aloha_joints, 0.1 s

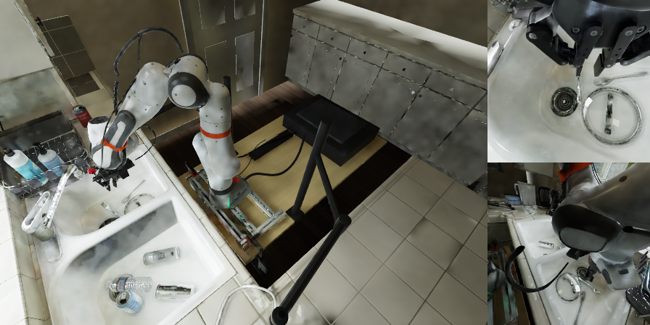R joints -1 -8 -37 -148 17 154 19, 404 -283 14, 30 4 -95, -91 -29 -30, 27. Camera 321 574 918, -41 -50 -77, -77 63 0
[-0.025, -0.138, -0.644, -2.578, 0.298, 2.682, 0.332, 0.30]

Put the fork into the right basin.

[-0.026, -0.145, -0.650, -2.582, 0.281, 2.661, 0.355, 0.30]
